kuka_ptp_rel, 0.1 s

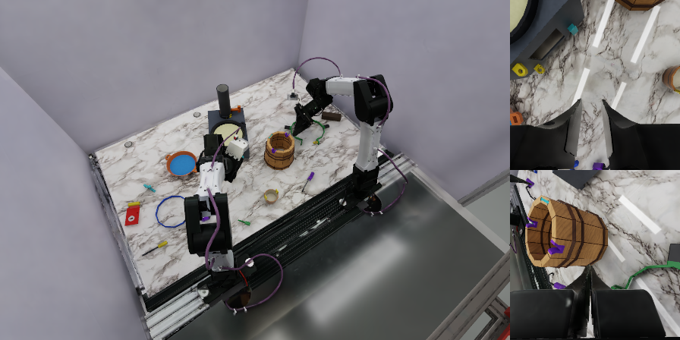R joints -10 112 77 -57 -59 -48, 348 -229 87, 14 85 -50, 65 -46 -61, 0. L joints -27 90 59 -26 23 34, 308 104 87, 27 -57 -78, -92 -40 -3, 29. Camera -183 311 940, 45 -29 -85, -54 -84 0

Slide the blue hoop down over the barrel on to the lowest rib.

L: PTP_REL {A1 2.08, A2 -0.27, A3 -0.11, A4 -0.94, A5 -0.40, A6 0.72}
L: GRIP(30.0)
